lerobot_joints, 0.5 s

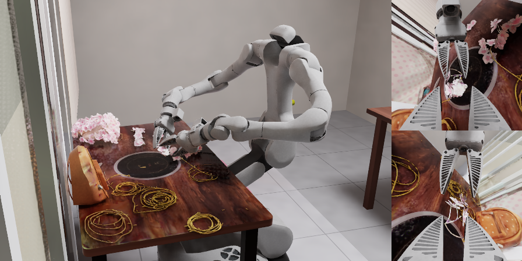R joints -67 -52 -32 -99 -5 15 40, 567 -36 108, 41 78 -48, 70 6 71, 48. L joints 65 61 36 -111 1 -5 -37, 548 36 131, 43 -75 -51, -71 7 -70, 67. Camera 993 1630 821, -32 -88 -34, -94 34 0
{"right_j1.pos": -66.6, "right_j2.pos": -52.2, "right_j3.pos": -32.0, "right_j4.pos": -98.7, "right_j5.pos": -5.2, "right_j6.pos": 15.4, "right_j7.pos": 40.1, "right_grip.pos": 40, "left_j1.pos": 64.6, "left_j2.pos": 60.7, "left_j3.pos": 36.0, "left_j4.pos": -110.9, "left_j5.pos": 0.5, "left_j6.pos": -5.3, "left_j7.pos": -36.8, "left_grip.pos": 56}

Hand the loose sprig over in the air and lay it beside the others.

{"right_j1.pos": -99.0, "right_j2.pos": -64.3, "right_j3.pos": -10.5, "right_j4.pos": -120.2, "right_j5.pos": 13.0, "right_j6.pos": -7.9, "right_j7.pos": 20.2, "right_grip.pos": 5, "left_j1.pos": 104.9, "left_j2.pos": 87.4, "left_j3.pos": 8.2, "left_j4.pos": -119.3, "left_j5.pos": -28.3, "left_j6.pos": -2.5, "left_j7.pos": -10.4, "left_grip.pos": 51}
